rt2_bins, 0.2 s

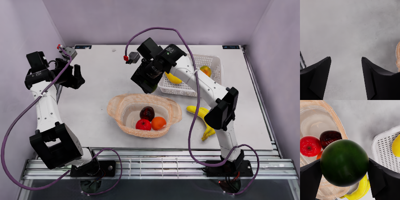R 313 49 225, 27 41 -87, 88 -47 6, 74. L 340 369 240, 74 -34 -59, -41 -91 0, 59. Camera -204 30 933, 52 2 -85, 0 -100 -2

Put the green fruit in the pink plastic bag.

0 116 144 121 132 129 137 113 128 128 128 128 128 128 76
